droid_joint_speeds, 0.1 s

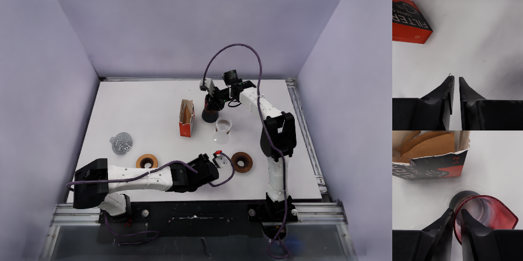R joints 19 123 107 -39 -37 -46, 463 -53 128, 22 73 -65, 97 -24 6, 8. L joints -77 87 55 -23 -42 -2, 183 7 117, 75 -27 -61, -64 -56 -53, 6. Camera -164 13 953, 51 -1 -86, -1 -100 0

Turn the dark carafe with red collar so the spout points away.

[0.01, -0.02, -0.02, 0.01, 0.00, 0.01, 1.00, 0.27, -0.38, -0.31, -0.11, 0.07, 0.18, 0.87]
